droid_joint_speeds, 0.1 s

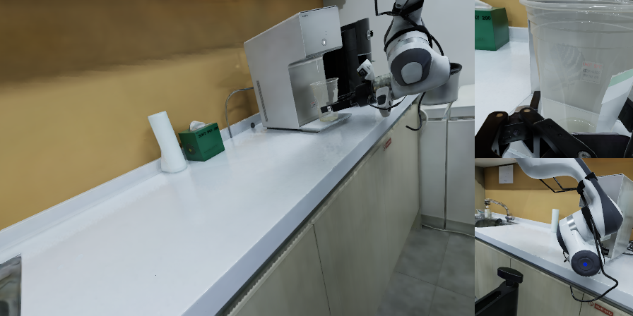R joints -25 38 -22 -112 121 105 34, 630 -367 70, 96 22 -16, 23 -97 0, 74. Camera 193 442 254, 74 -59 -31, -67 -70 -26

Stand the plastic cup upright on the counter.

[-0.05, -0.25, -0.14, -0.38, -0.18, -0.16, -0.10, 0.11]
